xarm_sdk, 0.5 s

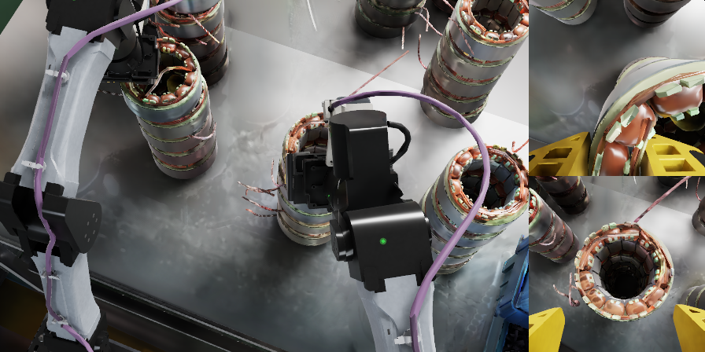R 326 -38 344, 57 33 -76, 44 -90 -6, 74. L 388 296 271, 21 14 -97, 35 -93 -6, 29. Camera -14 -78 1100, 36 14 -92, 37 -93 0
right.set_servo_cartesian([326.4, -38.2, 344.2, -175.7, -40.7, 23.4])
right.set_gripper_position(675)
left.set_servo_cartesian([388.4, 295.9, 270.5, -176.4, -14.1, 19.7])
left.set_gripper_position(261)

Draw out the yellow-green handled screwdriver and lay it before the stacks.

right.set_servo_cartesian([326.3, -38.2, 343.9, -175.7, -40.7, 23.4])
right.set_gripper_position(665)
left.set_servo_cartesian([396.3, 291.7, 317.1, -179.4, -24.6, 20.3])
left.set_gripper_position(0)
